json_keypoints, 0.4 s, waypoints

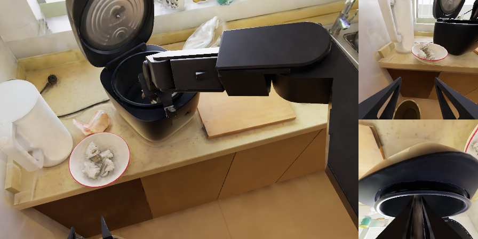R 604 -5 186, 33 1 -94, -6 100 -1, 16. L 307 253 89, 97 7 -24, 7 -100 0, 70. Camera 113 71 773, 54 -15 -83, -27 -96 0
{"right": {"points": [563.5, -6.1, 298.6, 604.7, -23.0, 185.8, 602.5, 12.5, 185.2]}, "left": {"points": [190.6, 244.4, 118.4, 309.9, 207.8, 89.3, 303.6, 297.4, 89.6]}}

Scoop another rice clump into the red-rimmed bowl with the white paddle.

{"right": {"points": [575.2, 2.5, 290.9, 615.9, -8.9, 178.2, 614.6, 11.1, 177.4]}, "left": {"points": [190.5, 244.4, 118.4, 309.8, 207.6, 89.3, 303.5, 297.8, 89.6]}}
